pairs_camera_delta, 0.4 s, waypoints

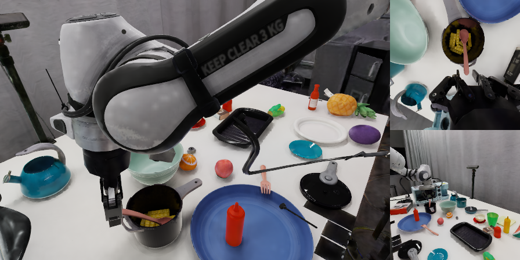R -155 158 473, -7 87 49, 32 48 -81, 45. Camera 487, -3 -84 -53

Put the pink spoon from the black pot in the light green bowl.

position x=+9 y=+6 z=+6 rotation rx=+1.1 ry=+0.2 rz=-1.4 grip=+1
